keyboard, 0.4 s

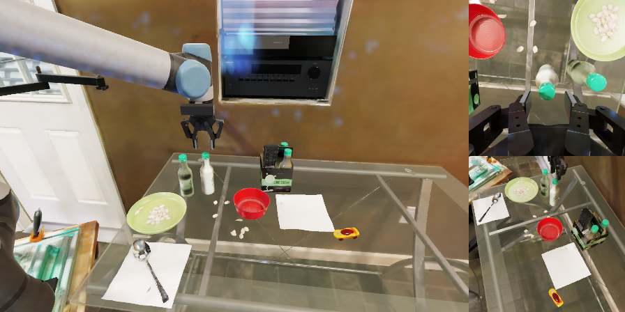R -103 347 677, 0 100 0, -100 0 2, 43. Camera 549, 0 50 86, 100 1 0

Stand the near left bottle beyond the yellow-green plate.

> d1 r6 z42
